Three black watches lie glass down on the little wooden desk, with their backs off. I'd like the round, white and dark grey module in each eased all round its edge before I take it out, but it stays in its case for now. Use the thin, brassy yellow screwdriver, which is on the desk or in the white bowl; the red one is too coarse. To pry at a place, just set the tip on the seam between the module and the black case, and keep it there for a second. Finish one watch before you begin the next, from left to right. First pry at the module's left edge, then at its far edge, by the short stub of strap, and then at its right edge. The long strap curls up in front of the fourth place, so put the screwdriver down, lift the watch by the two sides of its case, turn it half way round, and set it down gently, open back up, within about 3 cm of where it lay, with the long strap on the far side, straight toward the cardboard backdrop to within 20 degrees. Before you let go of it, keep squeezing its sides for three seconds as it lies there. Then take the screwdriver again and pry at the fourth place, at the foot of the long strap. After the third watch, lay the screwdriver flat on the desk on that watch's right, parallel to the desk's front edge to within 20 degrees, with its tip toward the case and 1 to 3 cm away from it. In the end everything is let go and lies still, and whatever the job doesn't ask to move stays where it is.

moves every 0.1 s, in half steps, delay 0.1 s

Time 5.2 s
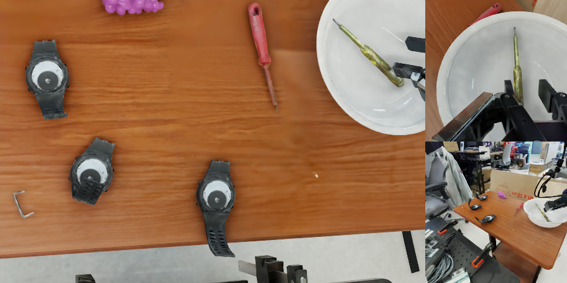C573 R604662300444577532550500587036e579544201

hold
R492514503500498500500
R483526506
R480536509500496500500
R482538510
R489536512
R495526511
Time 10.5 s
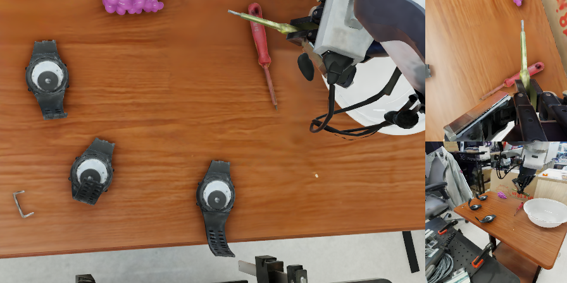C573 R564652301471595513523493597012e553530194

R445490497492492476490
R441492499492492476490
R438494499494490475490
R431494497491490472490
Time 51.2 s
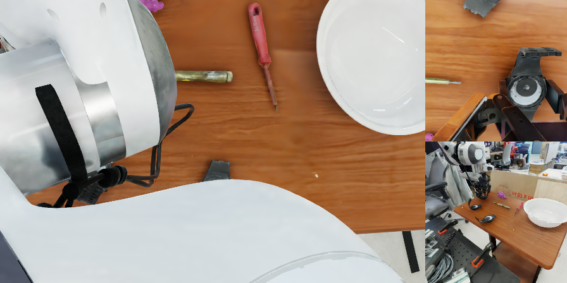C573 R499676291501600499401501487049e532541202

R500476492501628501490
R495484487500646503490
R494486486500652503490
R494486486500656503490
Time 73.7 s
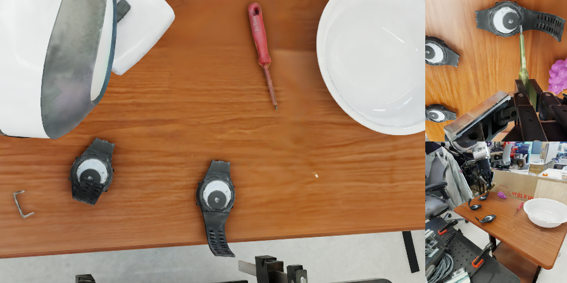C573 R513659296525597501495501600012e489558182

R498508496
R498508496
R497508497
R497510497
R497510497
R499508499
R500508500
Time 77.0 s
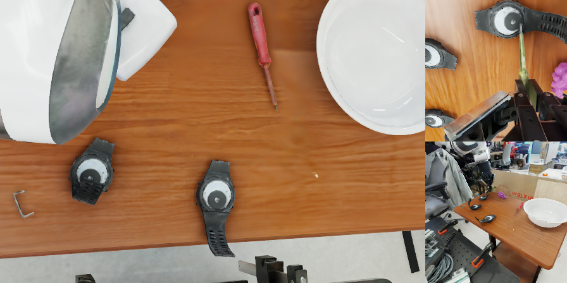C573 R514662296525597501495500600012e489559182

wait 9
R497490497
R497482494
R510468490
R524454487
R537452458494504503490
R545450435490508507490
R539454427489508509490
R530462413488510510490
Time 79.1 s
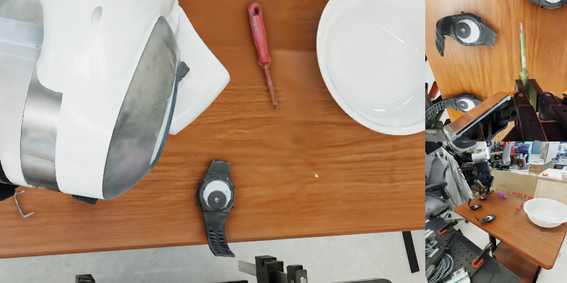C573 R524660281523597492501508600012e489552176

R510480432487508507490
R510478443489506506490
R507476452490506504490
R506474464493504504490
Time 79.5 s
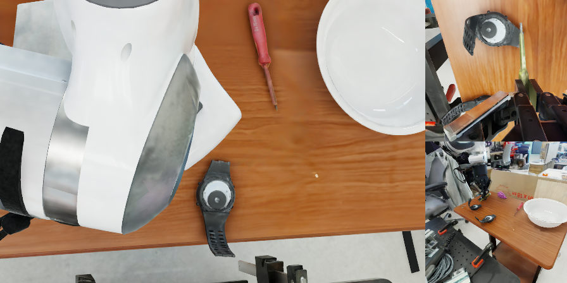C573 R525662272519597487504513599012e491548174

R502476472494504503490
R499478475494504503490
R498480476494504503490
R495482476493504502490
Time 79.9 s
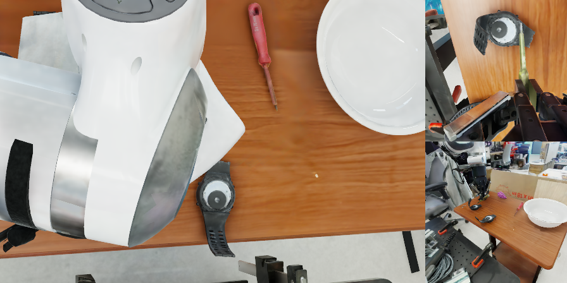C573 R525663269518597485505514599012e491547173

R492484476494504503490
R492482482496504502490
R494482486
R494480489
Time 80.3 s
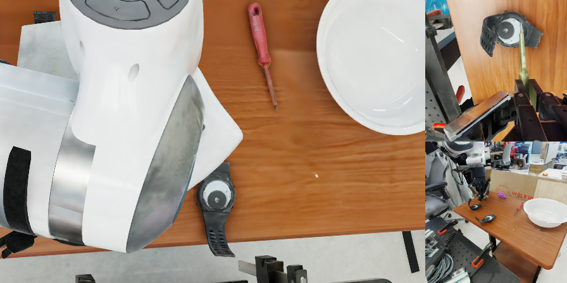C573 R525663267518597483505516599012e491547172

R497478492
R497478492
R497478492
R498478493
R500482494
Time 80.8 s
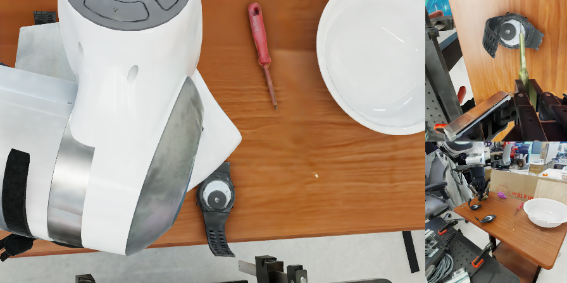C573 R524663267518597483505516599012e491546172

R500486497
R501492499
R501498499
hold
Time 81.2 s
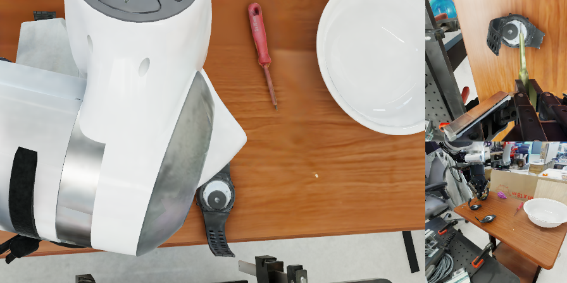C573 R524660266516597482507517598012e493544172

R503504500
R501504501
R503504503
R503504503
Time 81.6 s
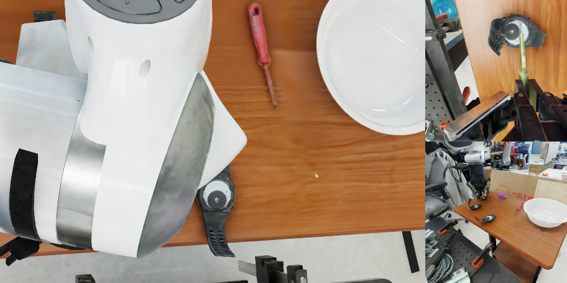C573 R524660266516597482507517598012e493543172

R504504504
R504504504
R504502504
R502502504
R502502504
R499500504
R499500504
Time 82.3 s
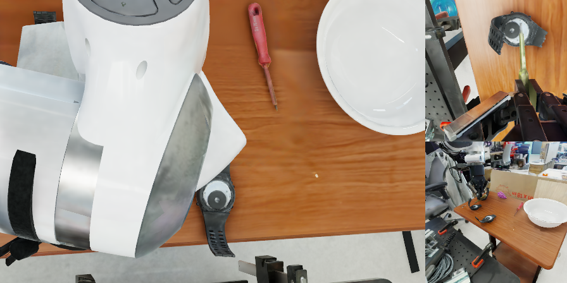C573 R524661265517597482507517598012e493544172

R497498506
R497498506
R497500500
R496502496
R497504494
R498504496
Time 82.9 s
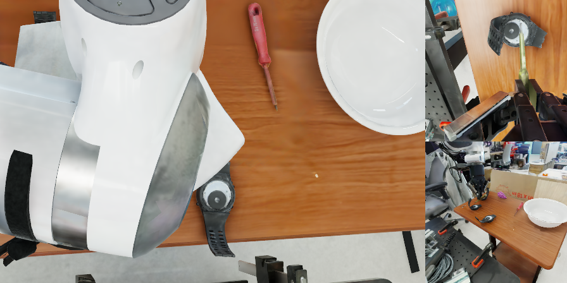C573 R524661266518597482506517598012e492544172

R501506496
R501508496
R501508496
R501508496
R500510497
R500510497
R498510496
R498510496
R497510497
R497512497
R497512497
R497512497
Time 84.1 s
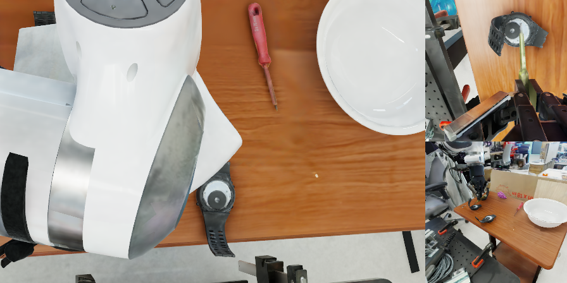C573 R524661265518597482506517598012e492545171

R499510499
R499510499
R499508499
R500506500
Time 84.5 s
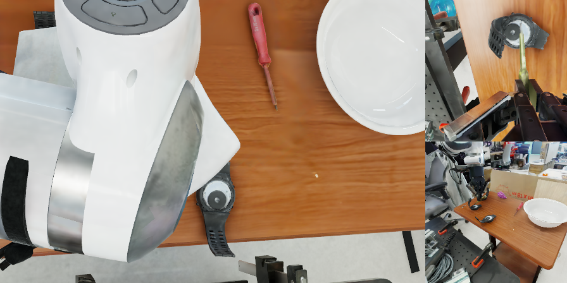C573 R524663265518597482507517598012e492545171

R500504500
R500504503
hold
R500502503
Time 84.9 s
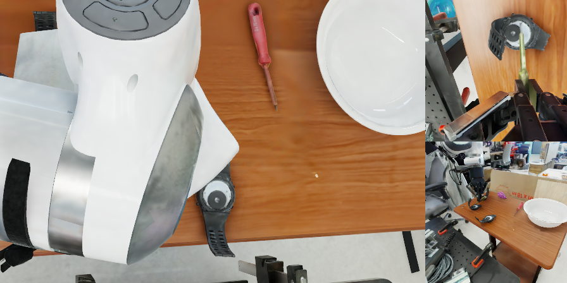C573 R524663265518597482507517598012e492545172

R500502500
R501504501
R501504501
R501504501
R503506500
R503506500
R503506500
R503506500
R503506500
R501504499
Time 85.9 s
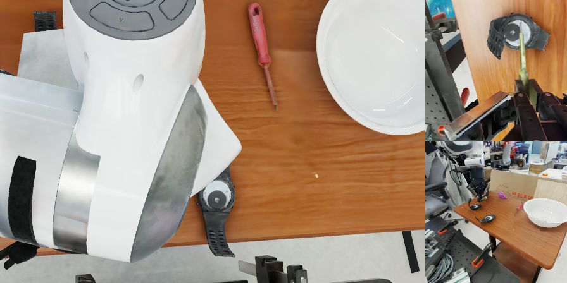C573 R524664265517597482507517598012e492545172

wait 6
R500486497
R500470497
R500462497
R500454497
R506454500
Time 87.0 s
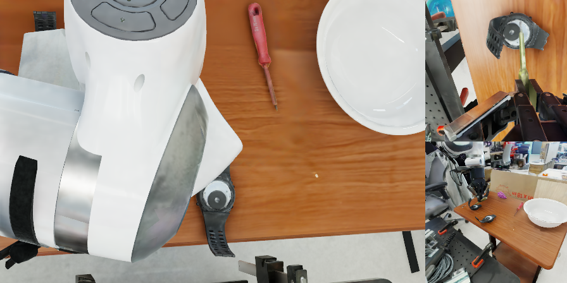C573 R525664265517597483506516598012e492545172

R511458500
R523466502
R531474508
R533480506
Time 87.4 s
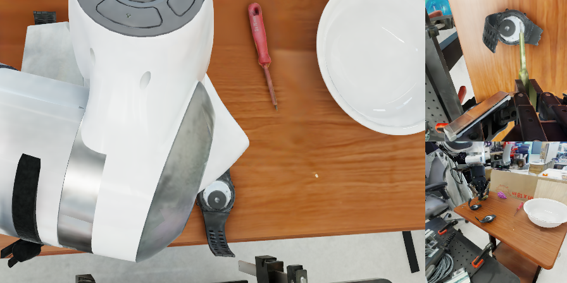C573 R526662267517597484507515599012e492545172

R528486508
R519490507
R507492504
R502492504
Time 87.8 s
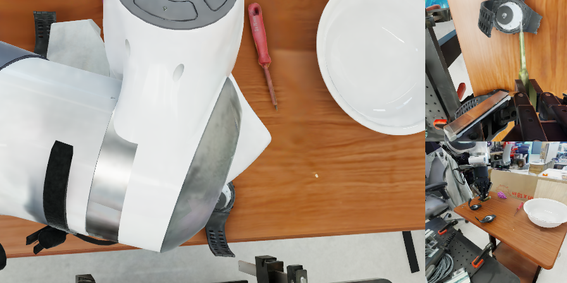C573 R530662267517597483507516598012e493545174

R500490506
R500490508
R502490510
R502490510
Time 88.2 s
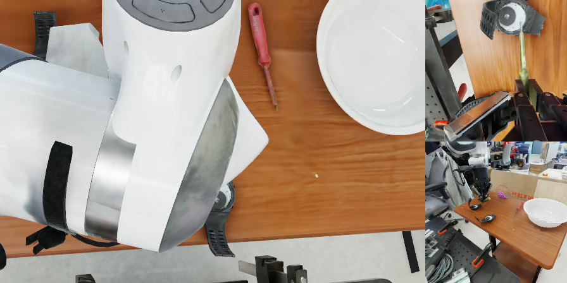C573 R530663267517597482507517598012e493545174

R503488511
R503488511
R503488511
R503488511
R502490510
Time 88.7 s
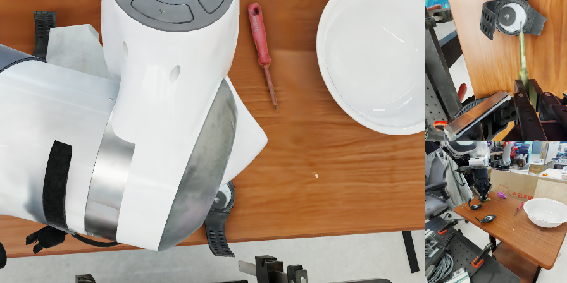C573 R530664267517597482507517598012e493545175

R502492507
R503496503
hold
R503500497
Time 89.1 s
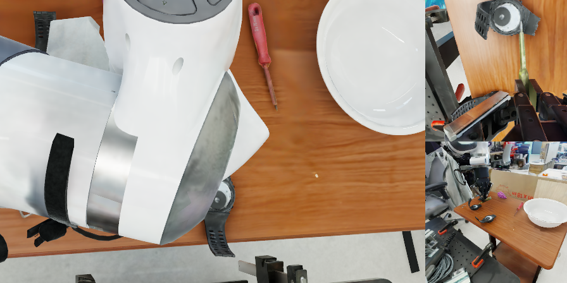C573 R530663268517597483507516598012e493546175

hold
R501502496
hold
hold
R501502499
hold
hold
R500502500
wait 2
R500502497
hold
R500502497
R503504497
R503504497
R503504497
R503506497
R503506497
R503506497
R503506497
